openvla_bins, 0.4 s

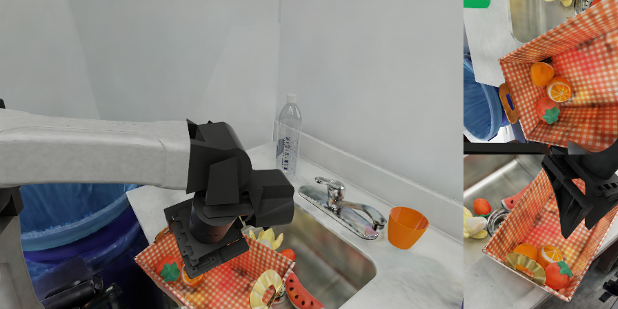R -90 163 449, -18 49 85, 44 81 -38, 63. Camera 515, -4 -87 -49

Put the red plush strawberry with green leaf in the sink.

125 141 138 117 114 147 215
